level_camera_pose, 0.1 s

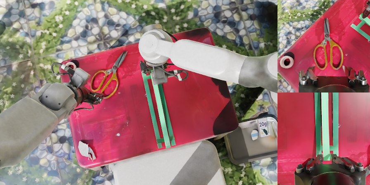R 49 1126 272, 1 100 0, -98 1 -21, 17. L -162 1084 198, 20 94 28, 82 0 -57, 69. Camera 1178, 0 99 17, 100 0 0
R512782318501600500402501479017 L459771300520594528582500443069

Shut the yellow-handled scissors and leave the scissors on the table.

R512785318501600500402501479000 L460771300520594528582500443070
